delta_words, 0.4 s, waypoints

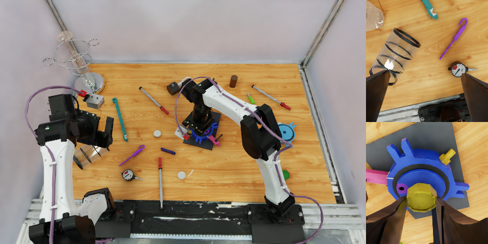R 61 897 505, -9 99 -11, -79 -1 61, 40. L -311 758 387, 16 82 55, 96 -1 -27, 93. Camera 962, -2 86 50, 100 2 0

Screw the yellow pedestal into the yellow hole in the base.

R right 1 down 2 away 4 tipnear 1 cw 43 tipleft 1 close 40 L right 0 tipaway 0
